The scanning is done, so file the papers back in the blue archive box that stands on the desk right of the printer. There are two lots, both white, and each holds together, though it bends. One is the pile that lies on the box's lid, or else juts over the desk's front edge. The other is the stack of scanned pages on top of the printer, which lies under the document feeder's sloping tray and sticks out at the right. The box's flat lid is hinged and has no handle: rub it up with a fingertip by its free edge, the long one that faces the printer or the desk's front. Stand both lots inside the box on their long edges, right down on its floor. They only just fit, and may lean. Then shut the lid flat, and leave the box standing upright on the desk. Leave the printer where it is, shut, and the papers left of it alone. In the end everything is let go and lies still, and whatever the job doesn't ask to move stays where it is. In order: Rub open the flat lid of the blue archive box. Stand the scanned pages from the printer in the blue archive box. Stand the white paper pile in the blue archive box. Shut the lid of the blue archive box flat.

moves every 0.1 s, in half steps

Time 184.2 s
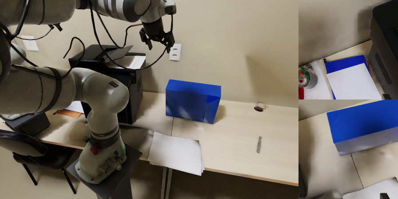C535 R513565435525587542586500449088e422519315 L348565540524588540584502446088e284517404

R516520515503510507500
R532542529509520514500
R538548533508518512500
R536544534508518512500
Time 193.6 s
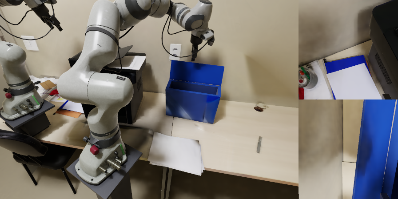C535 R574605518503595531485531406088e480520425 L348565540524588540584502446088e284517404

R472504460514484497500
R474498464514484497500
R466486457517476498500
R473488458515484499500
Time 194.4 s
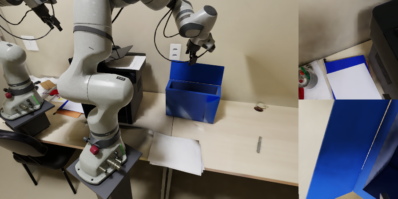C535 R563602501494587550508550414088e475503405 L348565540524588540584502446088e284517404

R461490461517476498500
R467498465513484500500
R470492457515484499500
R458490463517478498500
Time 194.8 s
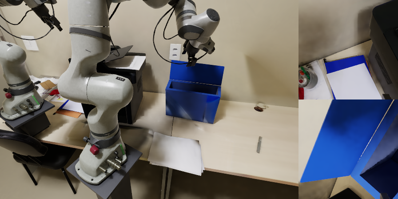C535 R557600494488582557521558421088e475498396 L348565540524588540584502446088e284517404

R459496466513484500500
R461492461515484499500
R451494468517478498500
R455500466516482501500
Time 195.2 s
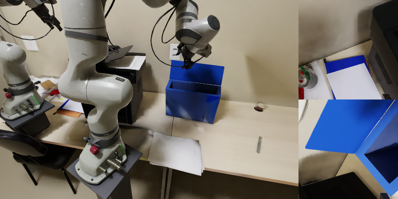C535 R546599486479574564533567433088e473495386 L348565540524588540584502446088e284517404

R456496464515484499500
R443496470515482499500
R440500469513482500500
R444498472515484499500
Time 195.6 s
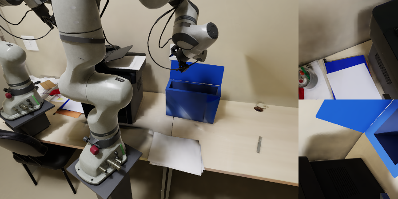C535 R536599480472568567540572444088e471493378 L348565540524588540584502446088e284517404

R441500475515482499500
R433504472515482499500
R435502471515484499500
R433500472515484499500
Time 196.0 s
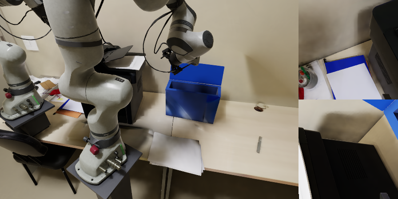C535 R522599474462561570548577459088e469492369 L348565540524588540584502446088e284517404

R431502473515482499500
R433502472515482499500
R436502473515482499500
R439502476513484500500
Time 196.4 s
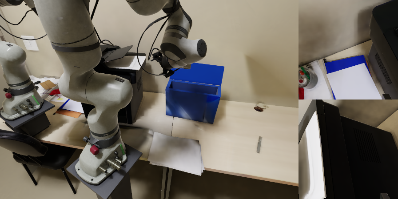C535 R509600469454555570553580473088e467491363 L348565540524588540584502446088e284517404

R461500483509492500500
R472500487506494499500
R470498488506492499500
R467502487507490501500
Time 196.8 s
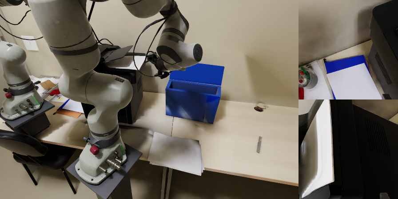C535 R501600466449551570555581481088e466492358 L348565540524588540584502446088e284517404

R475500490506494499500
R482500491504496500500
R483498493504496500500
R486500494
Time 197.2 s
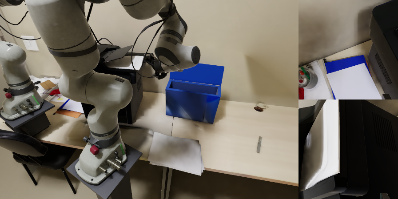C535 R496600465446548569556582486088e465492356 L348565540524588540584502446088e284517404

R486502494503496501500
R486500494504496500500
R486500494
R493498495
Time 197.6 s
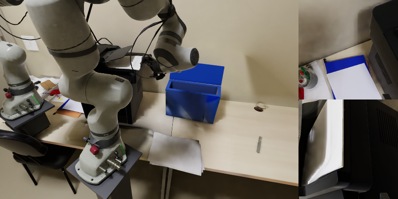C535 R494600464445547569556582489088e465492355 L348565540524588540584502446088e284517404

hold
hold
hold
hold
R495506509508512507460
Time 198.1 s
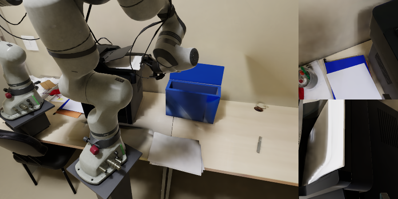C535 R494600464445546570555583489086e465492355 L348565540524588540584502446088e284517404

R489512519515524513460
R483520524518530514460
R484518526516528515460
R487512528518528514467
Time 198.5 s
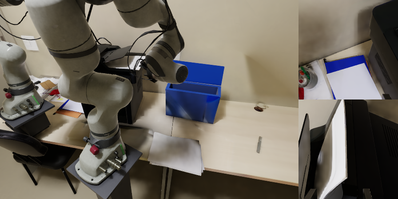C535 R491602468456532584543589489049e466492356 L348565540524588540584502446088e284517404

R490516525518530514477
R487516524518530514487
R487514524518530514500
R486516531518528514500
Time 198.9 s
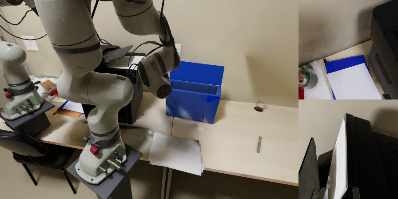C535 R488605473473516595531595492031e468492362 L348565540524588540584502446088e284517404

R486516536516528515500
R493512526510516506500
R495506522503506501500
R502498523
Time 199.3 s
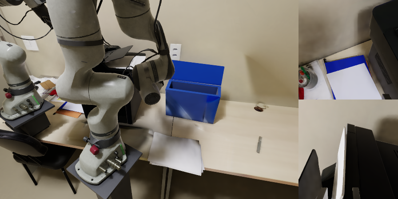C535 R486607477482510598526596495031e469492372 L348565540524588540584502446088e284517404

R498502528501504502500
R496508520
R501504515
R503500514
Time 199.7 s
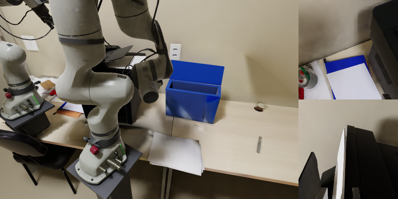C535 R485607481483509598525597495031e469492376 L348565540524588540584502446088e284517404

R499500516
R497504517
R500504518
R500504513
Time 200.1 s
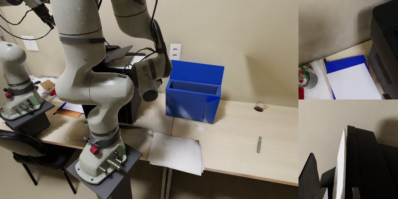C535 R485607484483509598525597495031e468492378 L348565540524588540584502446088e284517404

R500502509
hold
hold
hold
R501502506502500499492
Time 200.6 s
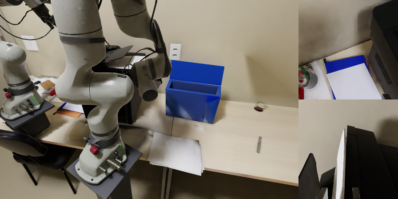C535 R485607485483509598525597495030e468492380 L348565540524588540584502446088e284517404

R498504510502500499492
R499504507499500498494
R500502504
hold
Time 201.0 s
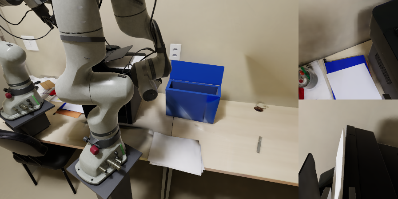C535 R485608486483509598526597495023e468493381 L348565540524588540584502446088e284517404

hold
hold
hold
R500498500500500500476
R500496500500500500476
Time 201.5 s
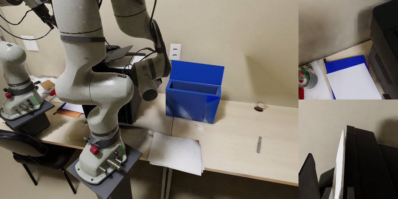C535 R485608486483509598526597495015e468493381 L348565540524588540584502446088e284517404

R500496500500500500480
R500496500500500500490
R499494498500500500490
R501488497500500500491
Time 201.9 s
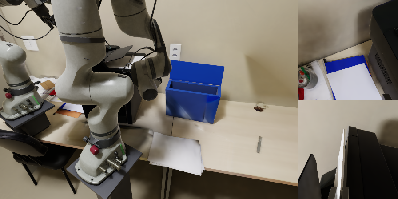C535 R485607486483509598526597496009e468492379 L348565540524588540584502446088e284517404

R513480496
R526476494
R522484494
R507494497
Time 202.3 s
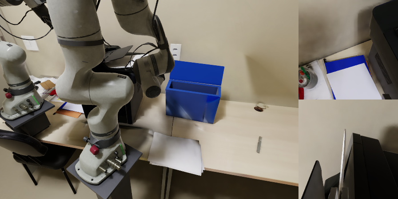C535 R489603485484509598526596495008e468492373 L348565540524588540584502446088e284517404

R496502500
hold
hold
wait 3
R526486494
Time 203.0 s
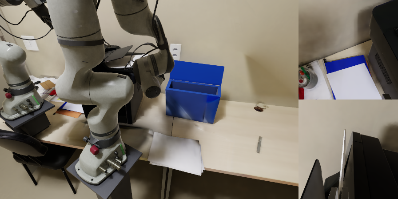C535 R489603485483509598526597495008e468492373 L348565540524588540584502446088e284517404

R553474490
R552474488
R543472488
R544472490
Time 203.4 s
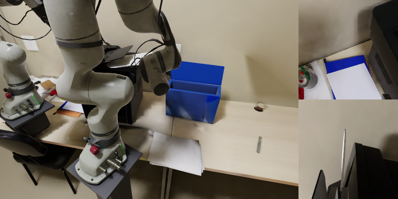C535 R497599484483509598526597496008e469492370 L348565540524588540584502446088e284517404

R565460488
R578452482
R584448481
R597440480
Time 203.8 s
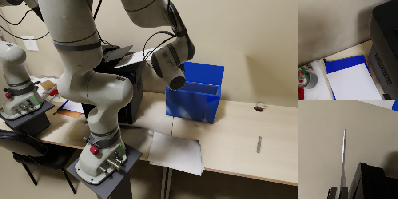C535 R513589481483509598526597496008e469492364 L348565540524588540584502446088e284517404

R593440481
R589444481
R593444481
R595446481497496499492
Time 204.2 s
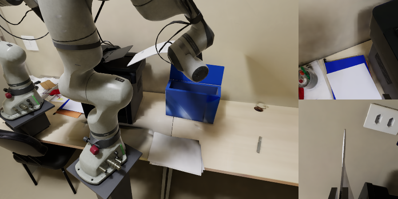C535 R535576476483509598526596495008e470492363 L348565540524588540584502446088e284517404

R594446483495496498492
R582452485489492496492
R565462486484488494492
R553470490483486493492
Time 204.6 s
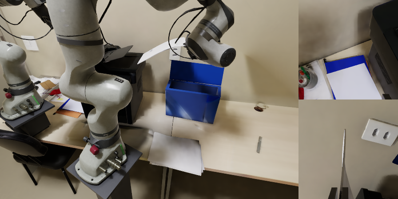C535 R551567474478519596530595489008e473492369 L348565540524588540584502446088e284517404

R553470490479484488492
R549474487475480485492
R540476492476478483492
R527482496482476482492
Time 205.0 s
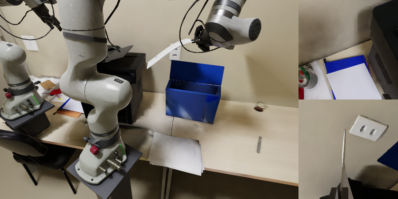C535 R559562472467537587544588479008e477494378 L348565540524588540584502446088e284517404

R514490497486474480492
R513488498485472478492
R508488498487472477492
R504492500487472477492
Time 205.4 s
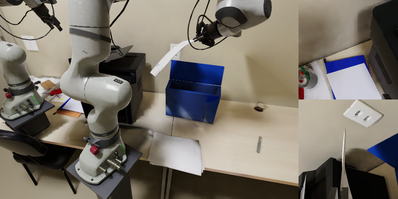C535 R561561473459550576559578481008e480497386 L348565540524588540584502446088e284517404

R501494502490474478492
R501494502490472478492
R499494503490472478492
R499494503490472478492
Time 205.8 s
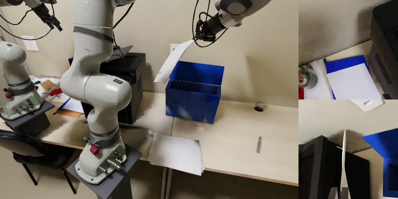C535 R560561473454563562574566488008e483499392 L348565540524588540584502446088e284517404

R497494504491472478492
R495494503491472478492
R495496503491472478492
R494496505491472478492
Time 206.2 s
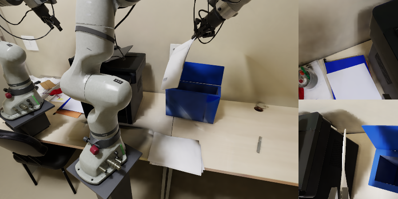C535 R559560474454576546586551503008e483501396 L348565540524588540584502446088e284517404

R495498504491472478492
R495498504492470479492
R493498503492470479492
R494498505491472478492
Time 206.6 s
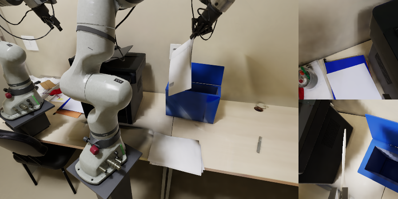C535 R557560476458585531590538520008e483502399 L348565540524588540584502446088e284517404

R492498506493472477492
R492500506493472477492
R493502503493472477492
R494502505493472477492
